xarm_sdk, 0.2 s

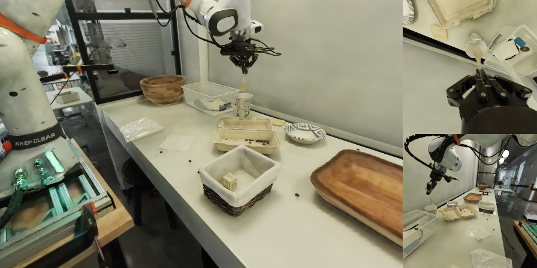R 825 -97 233, 43 16 -89, -33 94 1, 11. Camera 19 -688 405, 58 68 -46, 74 -67 -5
arm.set_servo_cartesian([824.8, -96.7, 232.7, 179.6, 27.4, -161.0])
arm.set_gripper_position(102)

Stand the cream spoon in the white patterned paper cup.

arm.set_servo_cartesian([830.4, -99.5, 227.9, 180.1, 27.4, -161.5])
arm.set_gripper_position(6)
